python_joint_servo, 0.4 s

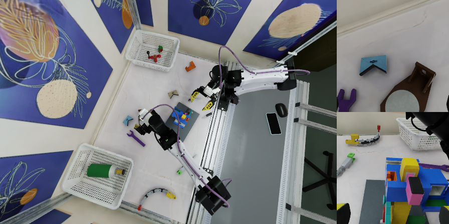R joints 14 42 23 1 -55 -21, 202 -115 210, 34 92 -19, 94 -33 11, 69. L joints -33 107 77 -3 -16 0, 475 47 159, 82 -20 -54, -33 -93 -15, 89. Camera 293 115 847, 8 -22 -97, -95 -31 -1
right.servo_j([0.244, 0.736, 0.404, 0.020, -0.952, -0.366])
right.gripper.move(0.069)
left.servo_j([-0.581, 1.875, 1.343, -0.054, -0.285, -0.005])
left.gripper.move(0.089)

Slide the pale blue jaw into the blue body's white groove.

right.gripper.move(0.070)
left.servo_j([-0.492, 2.047, 1.475, -0.101, -0.191, -0.061])
